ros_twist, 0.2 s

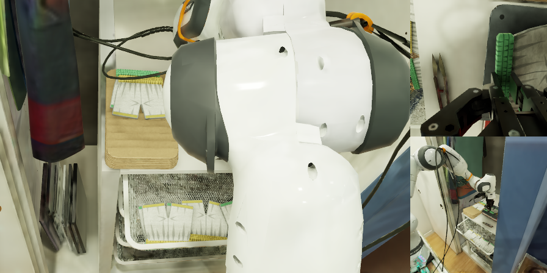R 633 -80 87, -1 -1 -100, 100 8 -1, 17. Camera -10 184 885, 55 -22 -81, -9 -98 20

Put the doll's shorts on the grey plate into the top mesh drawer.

twist: {linear: {x: -0.118, y: 0.011, z: 0.234}, angular: {x: 0.00, y: 0.00, z: 0.00}}
gripper: {position: 0.000}
